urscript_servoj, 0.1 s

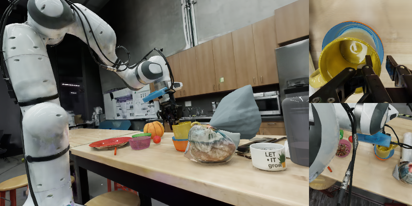R joints -27 -10 0 -135 -11 130 -1, 425 -255 99, -2 -16 -99, 33 93 -16, 28. Camera -301 -552 195, 88 47 3, 47 -87 -12
servoj([-0.4741, -0.1745, -0.0056, -2.3607, -0.1865, 2.2634, -0.0243])
rq_move(174)

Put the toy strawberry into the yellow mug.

servoj([-0.4736, -0.1777, -0.0059, -2.3582, -0.1827, 2.2588, -0.0282])
rq_move(172)
